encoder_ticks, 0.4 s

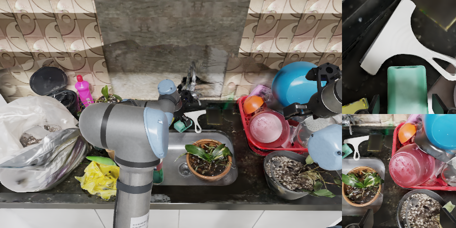R joints -71 -52 -113 -78 82 15, 364 -359 413, 47 2 -88, 3 -100 -1, 88. L joints -100 -126 -92 -36 78 36, 681 -8 40, 22 -25 -94, -74 -67 0, 72. Camera -155 46 957, 70 0 -72, 1 -100 0
1240,1453,764,1159,2987,2224,88,912,610,998,1642,2936,2458,72

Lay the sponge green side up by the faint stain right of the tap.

1240,1453,764,1159,2987,2224,88,919,627,997,1624,2934,2465,87
